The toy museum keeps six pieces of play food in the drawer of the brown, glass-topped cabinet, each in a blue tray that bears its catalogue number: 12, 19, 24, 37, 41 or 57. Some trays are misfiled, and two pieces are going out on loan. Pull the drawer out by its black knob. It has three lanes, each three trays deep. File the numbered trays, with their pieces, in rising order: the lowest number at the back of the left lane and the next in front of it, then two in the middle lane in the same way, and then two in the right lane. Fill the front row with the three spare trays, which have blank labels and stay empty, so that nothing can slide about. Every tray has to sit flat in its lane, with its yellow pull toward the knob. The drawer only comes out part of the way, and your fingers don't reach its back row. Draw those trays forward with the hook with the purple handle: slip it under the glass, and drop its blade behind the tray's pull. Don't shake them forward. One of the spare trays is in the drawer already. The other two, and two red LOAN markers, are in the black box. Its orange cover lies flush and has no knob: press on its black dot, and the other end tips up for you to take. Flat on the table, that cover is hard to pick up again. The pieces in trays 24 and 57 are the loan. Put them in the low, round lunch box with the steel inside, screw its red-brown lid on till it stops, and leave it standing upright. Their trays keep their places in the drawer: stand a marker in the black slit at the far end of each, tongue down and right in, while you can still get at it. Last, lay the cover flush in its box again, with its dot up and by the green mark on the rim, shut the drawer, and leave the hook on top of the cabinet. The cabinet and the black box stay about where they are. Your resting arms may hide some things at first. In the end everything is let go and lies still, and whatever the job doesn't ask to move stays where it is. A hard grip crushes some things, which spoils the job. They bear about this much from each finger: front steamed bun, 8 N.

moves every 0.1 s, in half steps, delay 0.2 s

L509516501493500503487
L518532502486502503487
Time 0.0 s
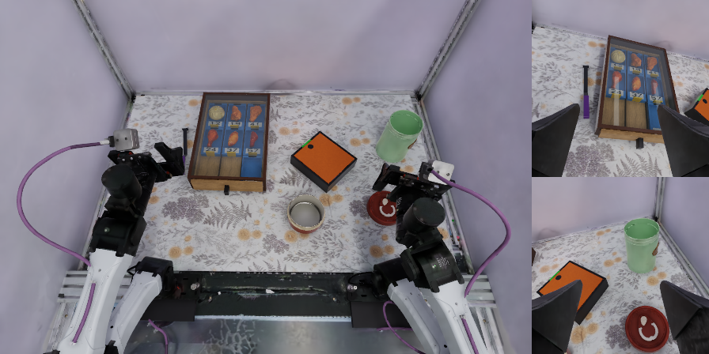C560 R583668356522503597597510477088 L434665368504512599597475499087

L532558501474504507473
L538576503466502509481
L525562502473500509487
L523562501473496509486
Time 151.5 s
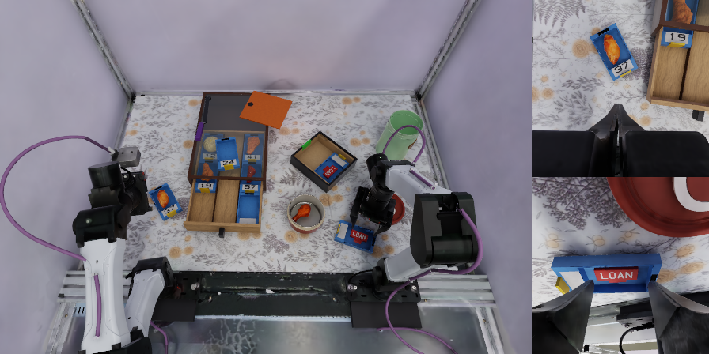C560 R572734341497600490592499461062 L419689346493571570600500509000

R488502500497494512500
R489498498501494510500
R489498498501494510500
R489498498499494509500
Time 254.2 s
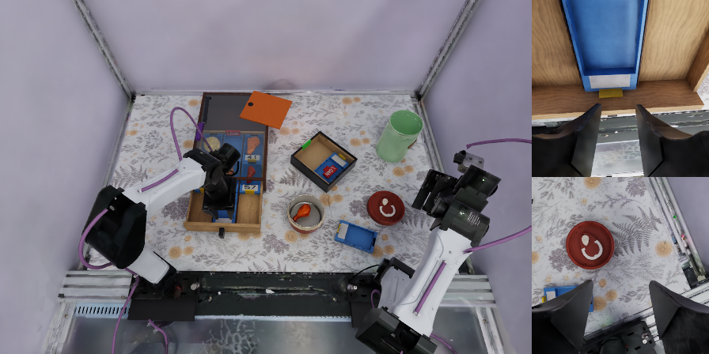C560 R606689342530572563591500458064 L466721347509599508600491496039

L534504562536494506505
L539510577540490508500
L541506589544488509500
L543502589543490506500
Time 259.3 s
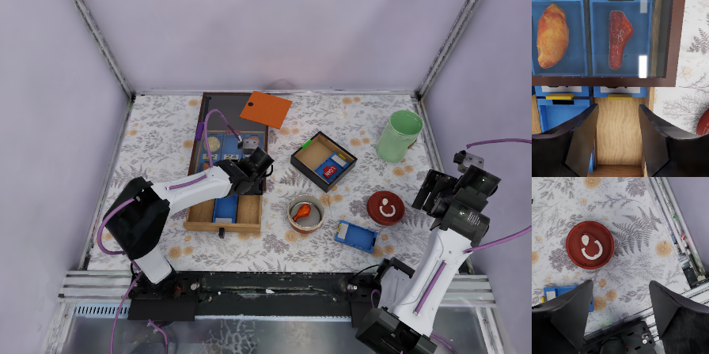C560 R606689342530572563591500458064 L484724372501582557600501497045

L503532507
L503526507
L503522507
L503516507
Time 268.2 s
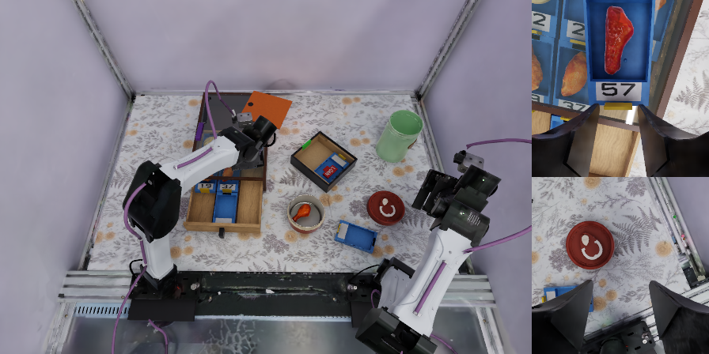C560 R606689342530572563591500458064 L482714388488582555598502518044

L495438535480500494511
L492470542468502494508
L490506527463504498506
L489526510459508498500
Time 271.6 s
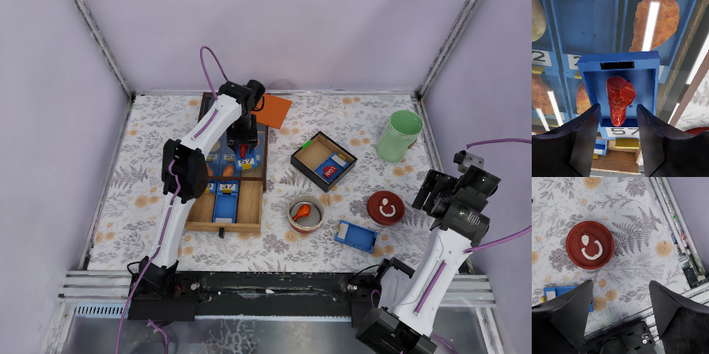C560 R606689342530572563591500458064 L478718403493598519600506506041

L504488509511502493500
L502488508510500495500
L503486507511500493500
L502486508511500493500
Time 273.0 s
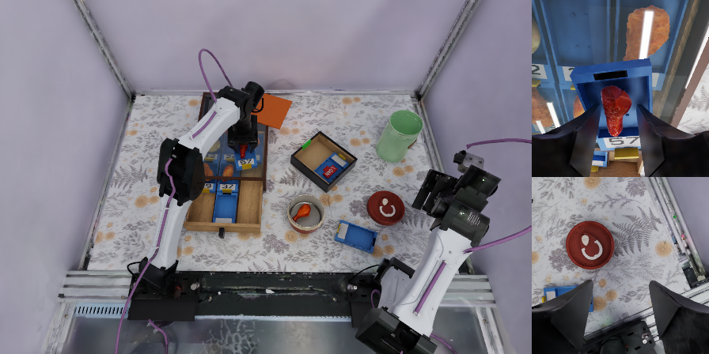C560 R606689342530572563591500458064 L479720404497597524600503503041

L499490502
L498492499
L497492498
L497496498
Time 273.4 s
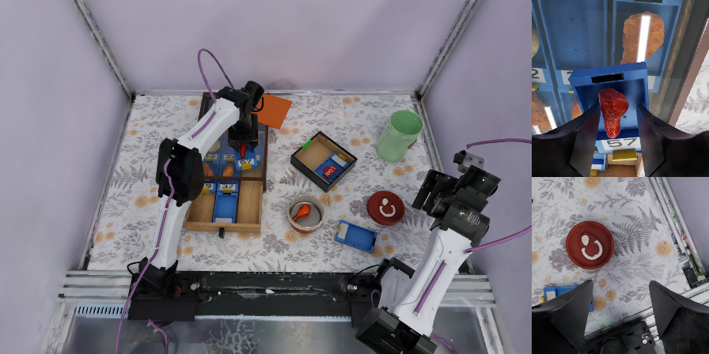C560 R606689342530572563591500458064 L480719405498596526600501503041

L497500498
L497502498
L497502498
L497502498
L497502498
L497502498
L497502498
L497502498
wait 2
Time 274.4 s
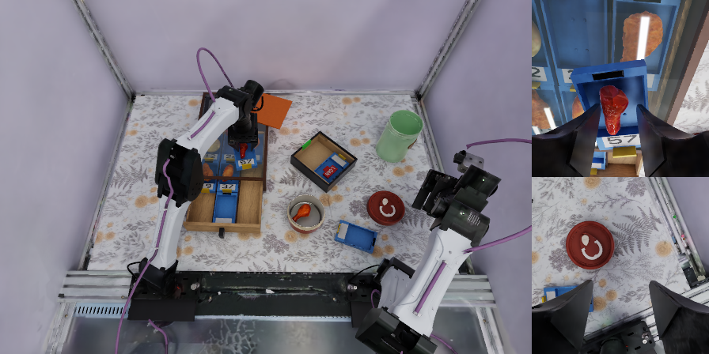C560 R606689342530572563591500458064 L480718405498596527600501503041

hold
L499500502500500500495
L499500502500500500495
L500500500500500500490
L500500500500500500490
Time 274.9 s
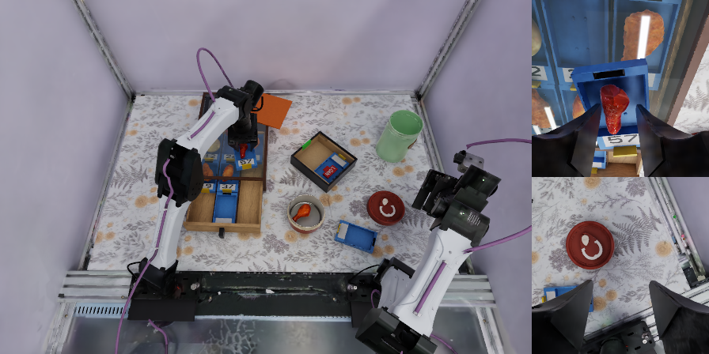C560 R606689342530572563591500458064 L479718405498596526600501503038

L500500500500500500490
L500500500500500500490
L502500501500500500490
L502500501500500500490
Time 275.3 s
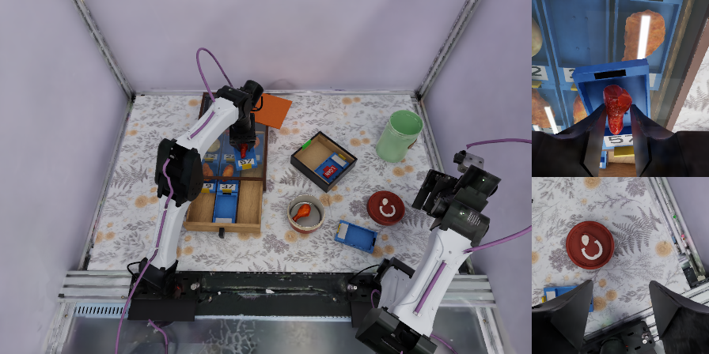C560 R606689342530572563591500458064 L479718405498596526600501503026

L502500501500500500490
L502500501500500500490
L502500501500500500495
L502500501500500500495
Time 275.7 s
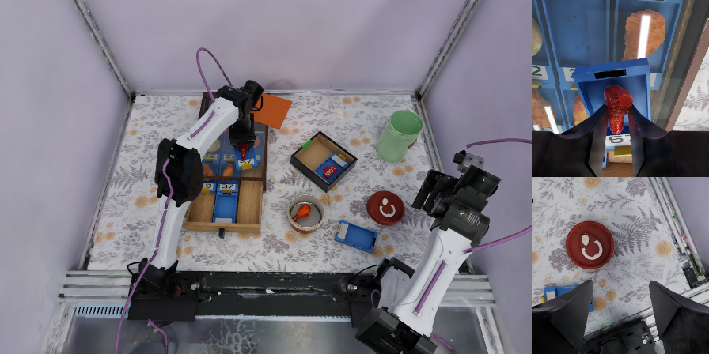C560 R606689342530572563591500458064 L479718405498596526600501503022

L502500501500500500495
L501500503500500500505
L502502501
L500504500
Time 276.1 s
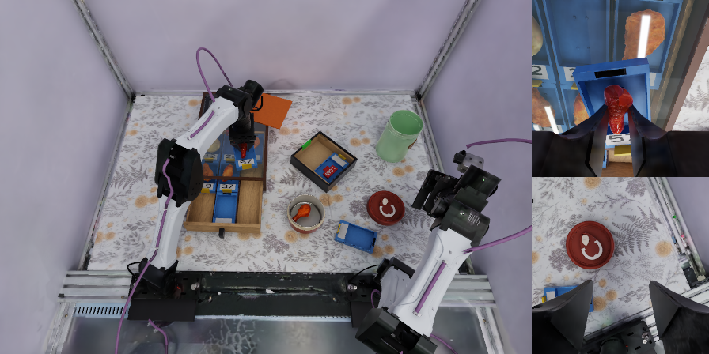C560 R606689342530572563591500458064 L479718405498596526600501503022

L500506500
L500508500
L500506500
L500506500
L500506500
L500506500
L500506500
L500504500
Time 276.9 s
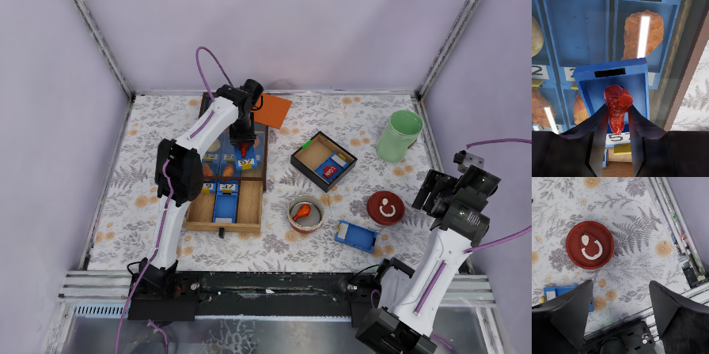C560 R606689342530572563591500458064 L479717405498596527600501503022

hold
hold
hold
L499482497
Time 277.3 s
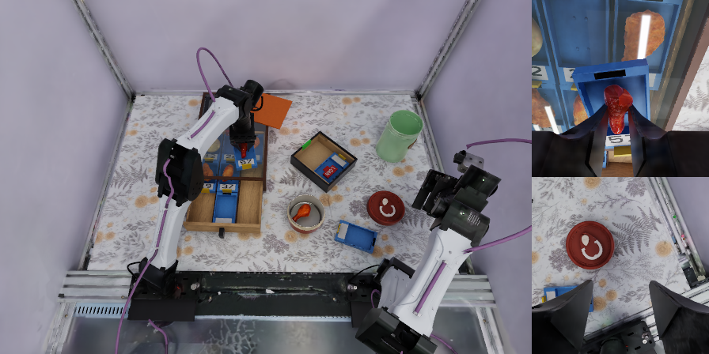C560 R606689342530572563591500458064 L479718405498597526600501503022

L499464494
L510432488501502498500
L521410478502506497500
L546424465502512494500
L566452452500516493500
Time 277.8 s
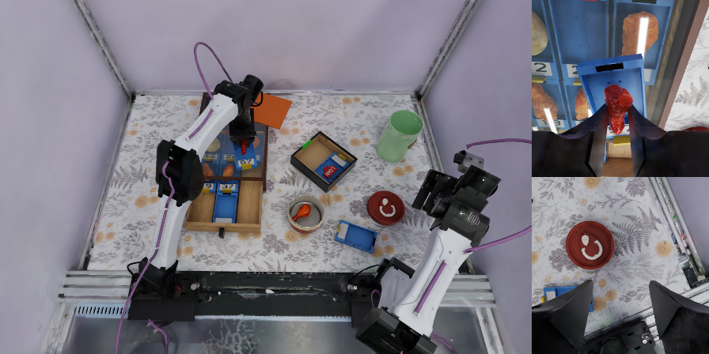C560 R606689342530572563591500458064 L480711406499596529600500503022

L584480442497520493500
L569488454497516493500
L569484458502514489500
L569482458503514488500
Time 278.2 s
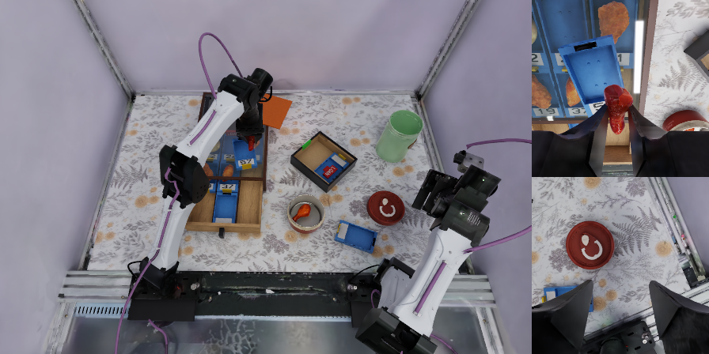C560 R606689342530572563591500458064 L489703401503595531600498495022

L579482453505516484500
L568478460505512484500
L573472452508514479500
L572464449510514476500
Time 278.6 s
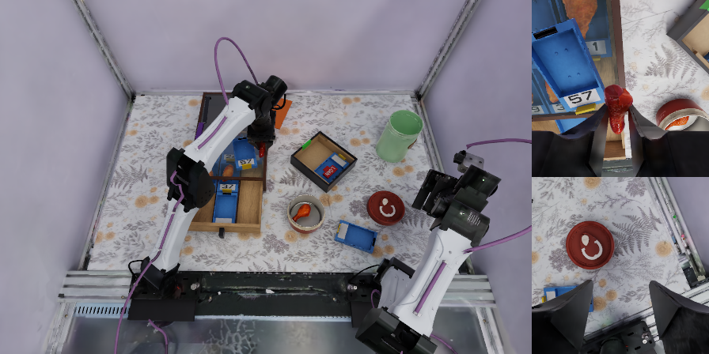C560 R606689342530572563591500458064 L497705395506595529599497487022

L578462440512516474500
L569458458513512475500
L575462455512512474500
L576470451510512476500
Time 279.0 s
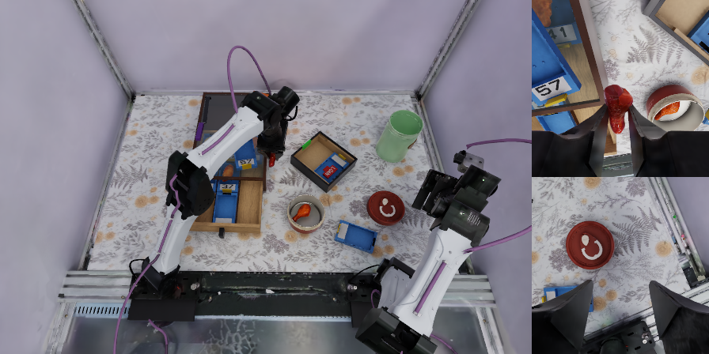C560 R606689342530572563591500458064 L505705387512595529597494478022

L581474440509514475500
L567470450509512478500
L569470447510514473500
L567474446510514473500
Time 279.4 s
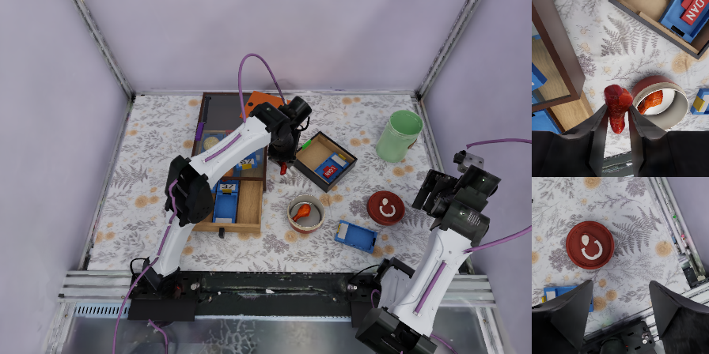C560 R606689342530572563591500458064 L514705380519594530595490471022

L571482436508516472500
L563476450509512475500
L561486444508512472500
L555496443508512472500
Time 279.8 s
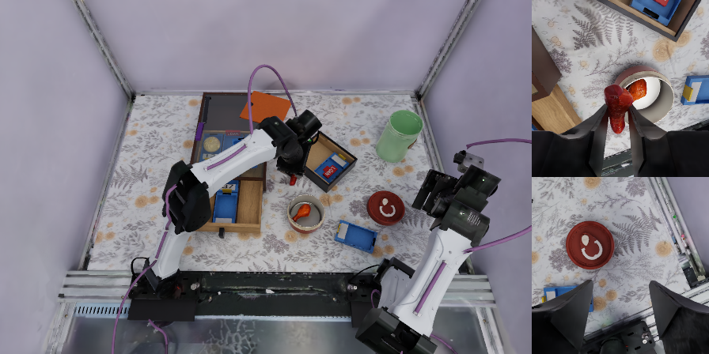C560 R606689342530572563591500458064 L521707371526592530592486463022

L553506432506514471500
L552494448505512473500
L553492453506512471500
L546492461505510473500
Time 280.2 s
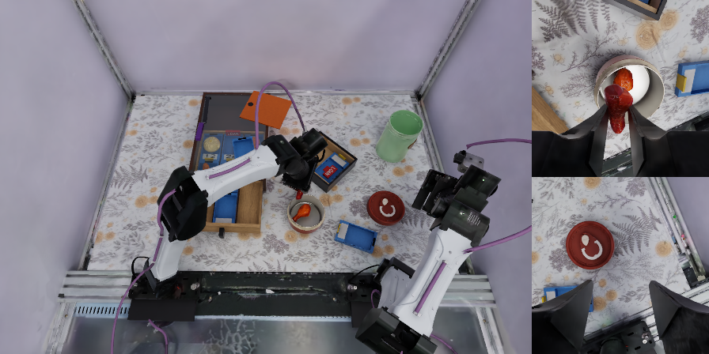C560 R606689342530572563591500458064 L526712362532591528589483457022

L538498458504510474500
L536496459503510476500
L538490462502508475500
L533480474502506478500
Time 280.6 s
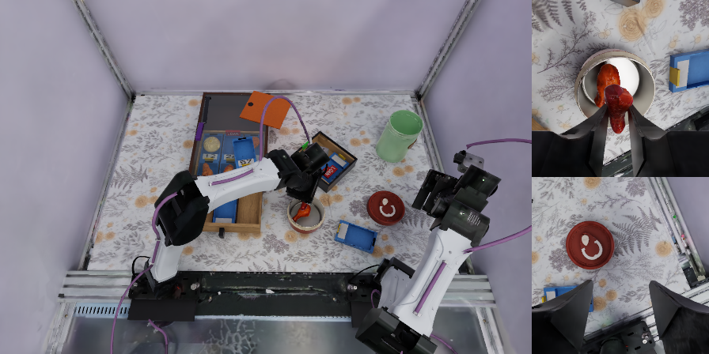C560 R606689342530572563591500458064 L529717356537589527585479452022

L528480482500504481500
L526480485498504485500
L521488485494504487500
L520494484493506489500
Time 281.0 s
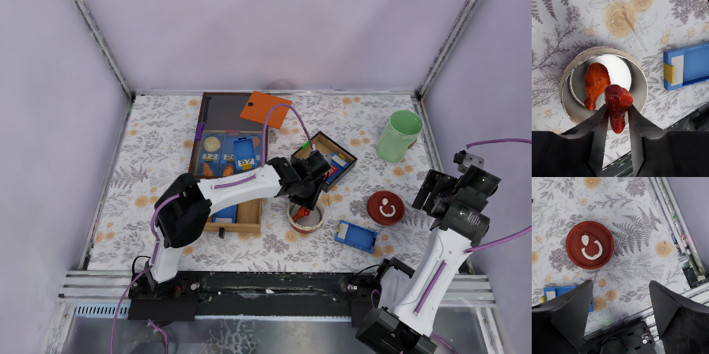C560 R606689342530572563591500458064 L531719353540588526583477450022

L520500484492506490500
L517504487491506492500
L516504489493504493500
L515502491494504494500
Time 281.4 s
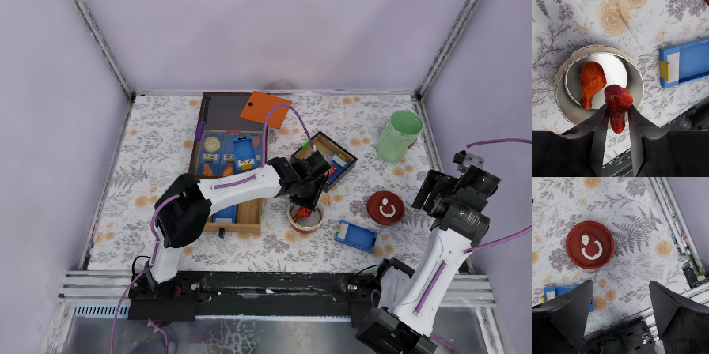C560 R606689342530572563591500458064 L532719352542588524582475449022

L517496492497504493500
L517492492498502492500
L516492493498502492500
L516492493498502492500
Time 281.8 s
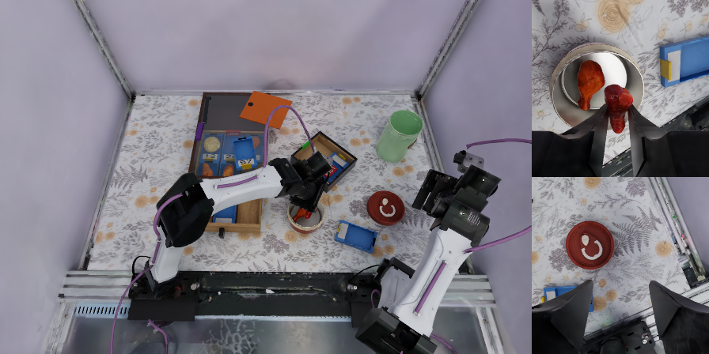C560 R606689342530572563591500458064 L532720352541588522582474449022

L514492497498502492500
L513492499500502493500
L510494499
L507496500
L503496499
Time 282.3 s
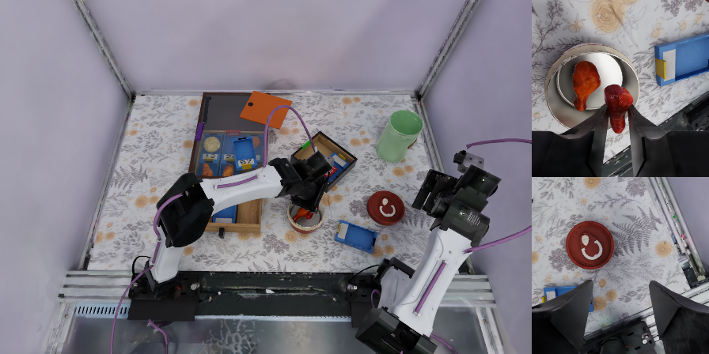C560 R606689342530572563591500458064 L534720351544588520581472449022

hold
hold
hold
hold
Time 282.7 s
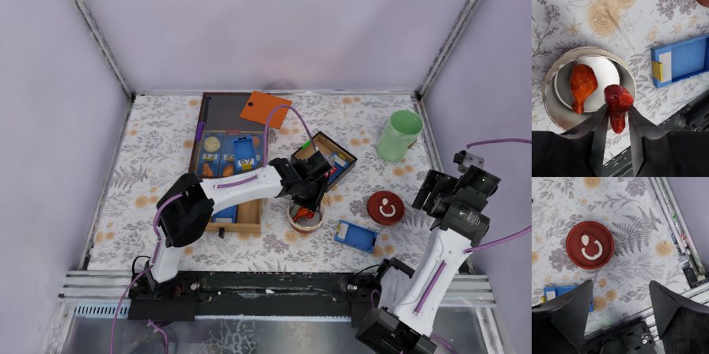C560 R606689342530572563591500458064 L534720351545587520580471448022

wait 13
L493512503495502504500
L491528504487504509500
L491546504485504509500
L496560500483506513500
L498556506486506510500
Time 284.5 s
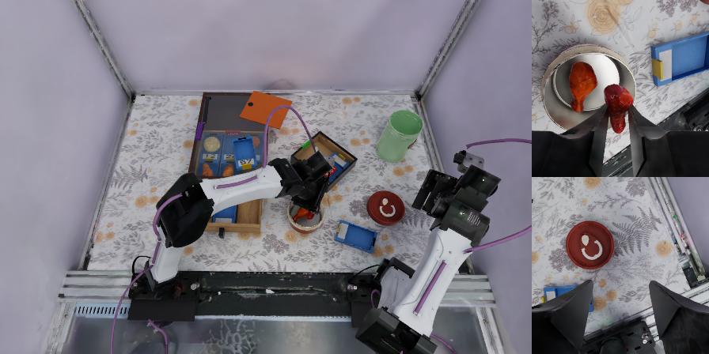C560 R606689342530572563591500458064 L534720350545588519580470448022

L501556506489506510500
L503548507490506508500
L506544509491506506500
L506542509492504505500
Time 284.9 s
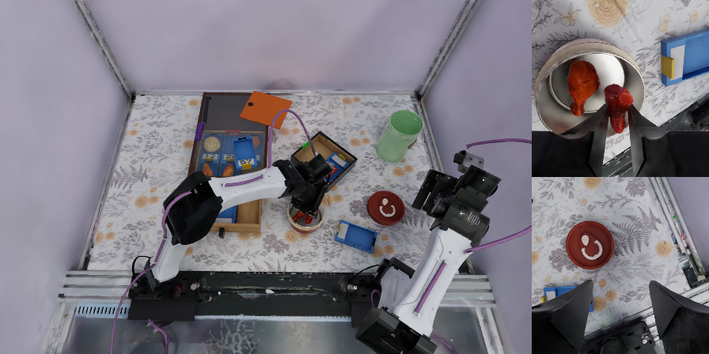C560 R606689342530572563591500458064 L533726349541590513581471449022

L504540509492504505500
L504534509493504503500
L505538510495504504500
L507540511494504506500
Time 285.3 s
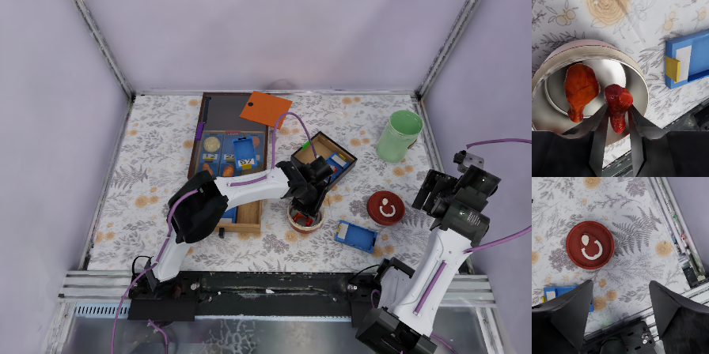C560 R606689342530572563591500458064 L534729349540591511581470449022

L507540511495504504500
L509532513496504502500
L505524510
L507520511
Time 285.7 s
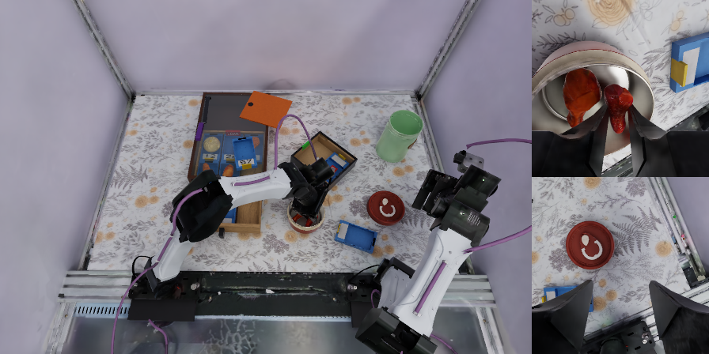C560 R606689342530572563591500458064 L534732349538592509581471450022

L506520513
L507520511497504501514
L507520511497504501509
L504518512497502501506
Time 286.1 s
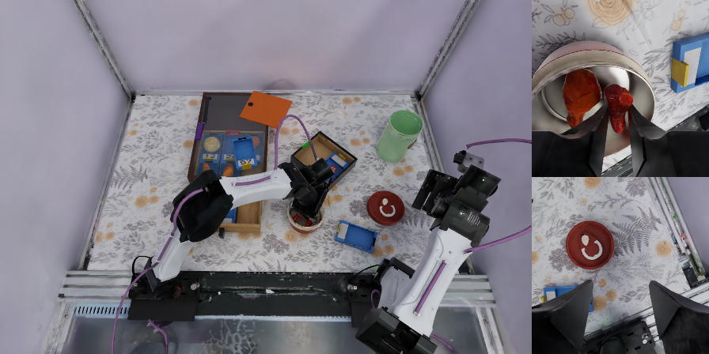C560 R606689342530572563591500458064 L534733349538592509581471449023

L502512508
L501502506
L503498502
L504498500
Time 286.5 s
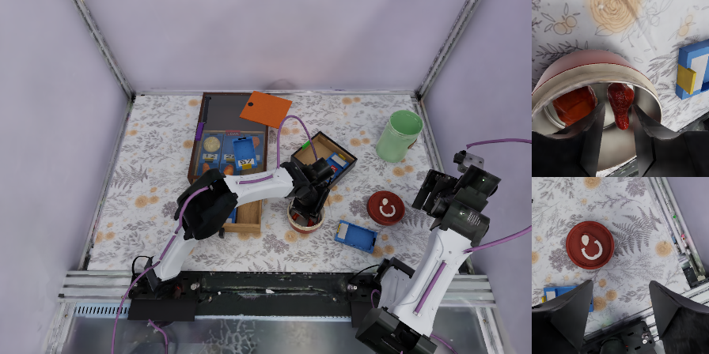C560 R606689342530572563591500458064 L534736350538592507581471449031

L502500501
L500500500
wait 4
L494484501503500499500
L492466502505498496500
L487442506509498494500
L482420510513496491500
L481392507524492484500
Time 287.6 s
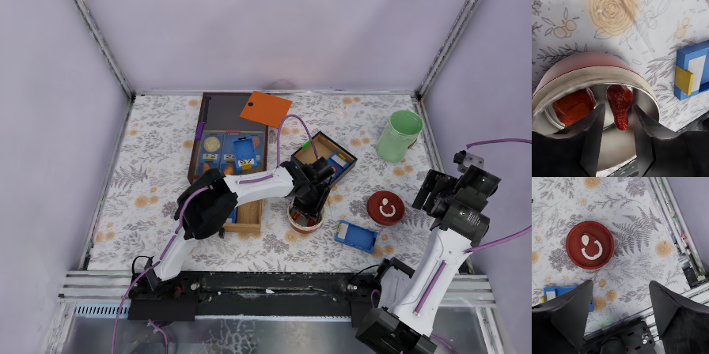C560 R606689342530572563591500458064 L535735350538592507581470449031

L479378503533490481500
L487402494535504486513
L507428493531520491513
L523466486523538501518
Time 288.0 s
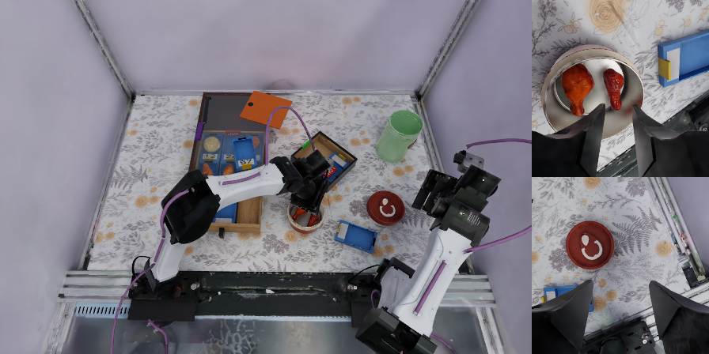C560 R606689342530572563591500458064 L533722352545588516579469447032

L526488481518548509509
L530492483515552510509
L523506474512556515500
L517514466508558517500
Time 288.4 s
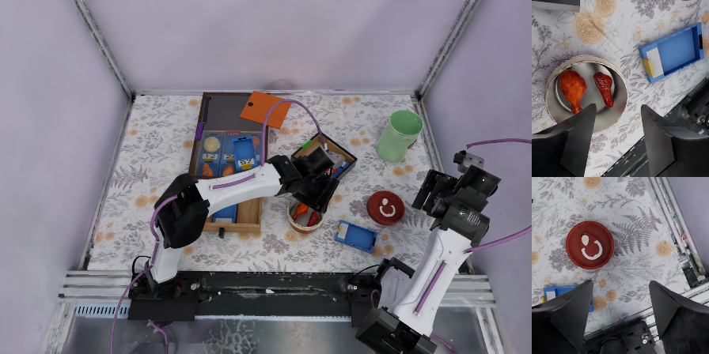C560 R606689342530572563591500458064 L538714352551584519569473433051

L516512463508560517500
L516508463509562515500
L516506463509562515500
L516506460509562515500
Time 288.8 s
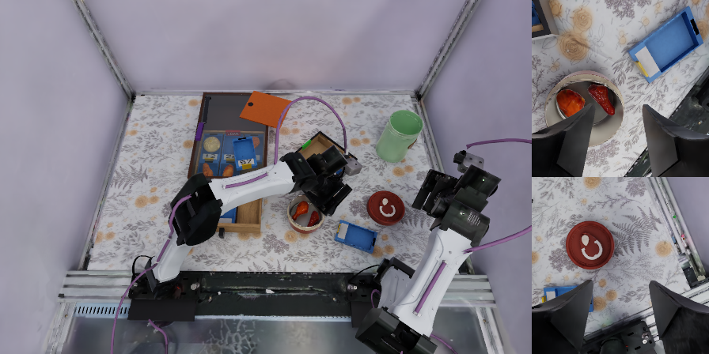C560 R606689342530572563591500458064 L543714350551585511550480416054

L516508460509562515500
L512512458509562515500
L509514459509562515500
L508522460509562513500
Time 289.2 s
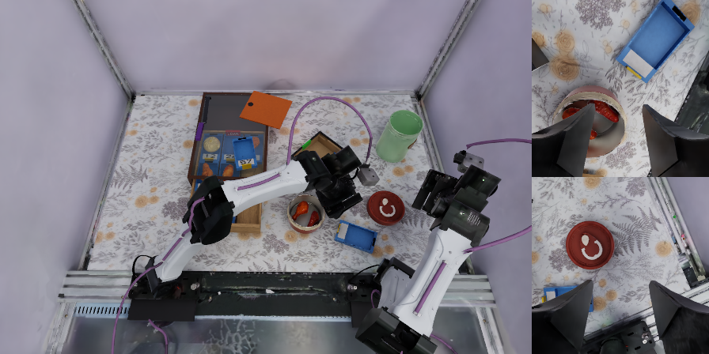C560 R606689342530572563591500458064 L549714348550586502525488404054

L508530460509562513500
L507540462509558513500
L506544464507550511500
L502542466505544510500
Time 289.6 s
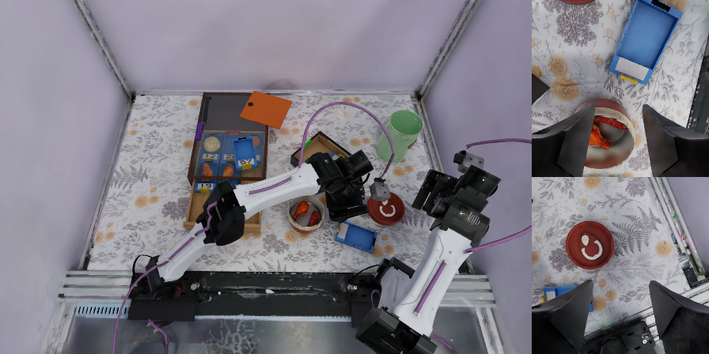C560 R606689342530572563591500458064 L554716345547588495498495400054

L498530470502532508500
L497522475501526506500
L498516477501522503500
L499518476501520503500
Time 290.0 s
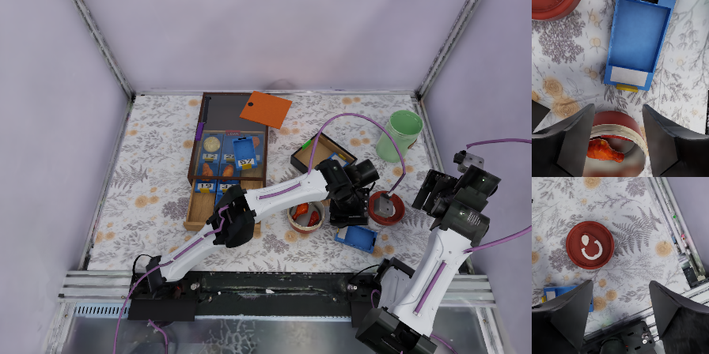C560 R606689342530572563591500458064 L556723343543590490480499402054

L502522475500518504500
L502528475498518506500
L503530476498518506500
L498520477497514505500
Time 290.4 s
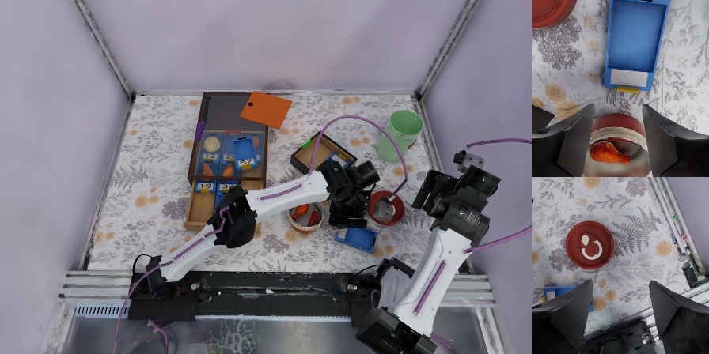C560 R606689342530572563591500458064 L556724343542590489472501404054

L493508477497510505500
L493500477496508502500
L493500477495506504500
L493500477495504504500
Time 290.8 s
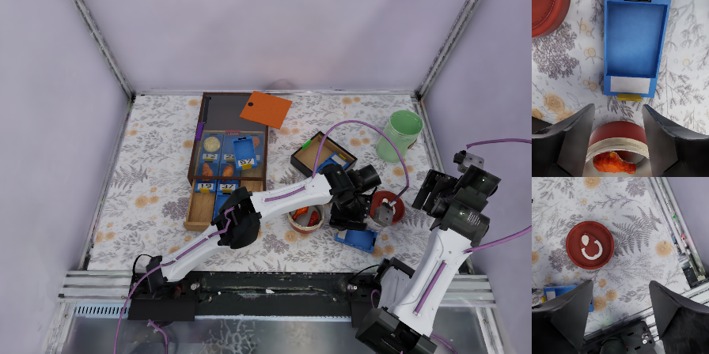C560 R606689342530572563591500458064 L557727343541590487468502405054

L492500479495504504500
L492500479495504504500
L492500486
L493500493
